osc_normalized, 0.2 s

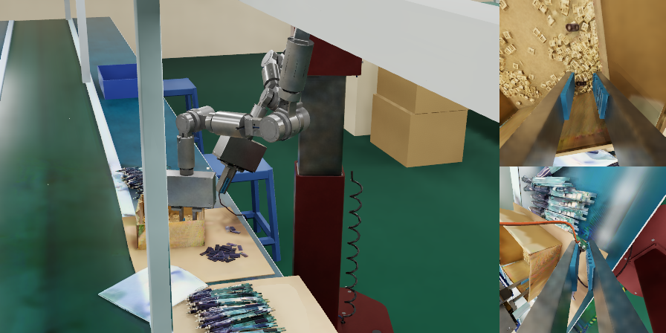R 264 -15 62, 43 22 -87, -70 -53 -48, 8. L 337 223 32, 0 0 -100, -99 11 0, 22. Base. Camera 132 1939 845, 2 -94 -34, -100 -3 0

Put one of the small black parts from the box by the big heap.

[0.000, 0.000, 0.000, 0.000, 0.000, 0.000, 0.93, 0.014, 0.007, -0.017, 0.003, -0.004, -0.004, 0.39, 0.000, 0.000, 0.000]
